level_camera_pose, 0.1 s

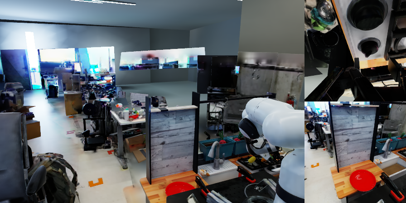R 883 691 1196, 56 81 19, -21 -9 97, 51. Camera 763, 0 22 98, 100 0 0
R721673549556581519479491597051

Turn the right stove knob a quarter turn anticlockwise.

R721674549556581519479491597050
